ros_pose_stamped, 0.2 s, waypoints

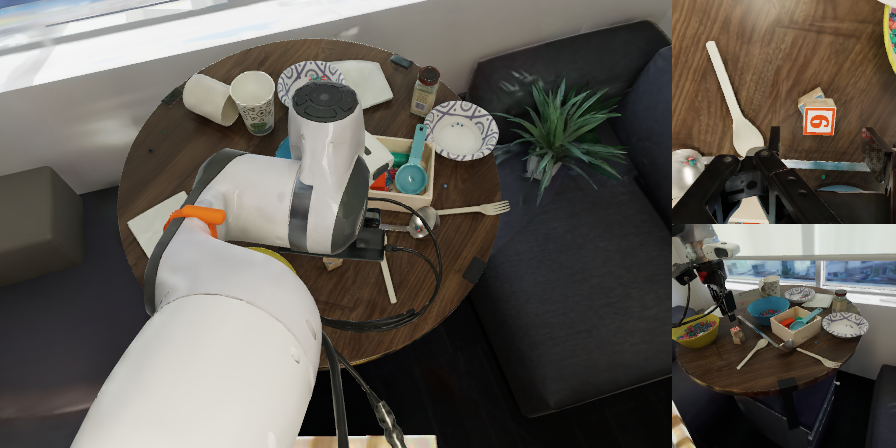R 396 -106 119, 0 -3 -100, 10 99 -3, 62. Camera 51 -113 861, 45 1 -89, 1 -100 0
pose: {position: {x: 0.3955, y: -0.1062, z: 0.1191}, orientation: {x: 0.051, y: 0.999, z: -0.013, w: 0.001}}
gripper: {position: 0.0615}

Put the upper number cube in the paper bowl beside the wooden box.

pose: {position: {x: 0.4058, y: -0.1014, z: 0.1162}, orientation: {x: 0.063, y: 0.998, z: 0.000, w: 0.000}}
gripper: {position: 0.0622}
